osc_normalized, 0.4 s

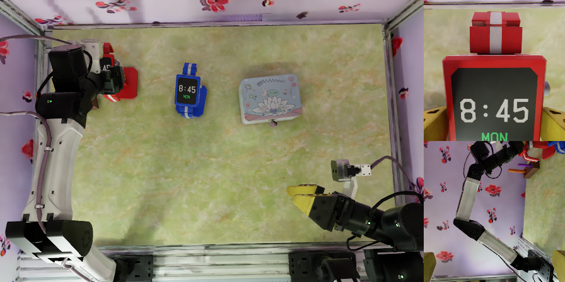R 246 -141 326, 36 92 -13, 6 -16 -98, 93. L 568 311 149, 58 3 -81, 1 -100 -3, 66. Camera 307 20 862, 9 0 -100, -2 -100 0

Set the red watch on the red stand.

[0.000, 0.000, 0.000, 0.000, 0.000, 0.000, -0.99, 0.001, 0.000, -0.028, 0.008, 0.014, 0.009, -0.13]
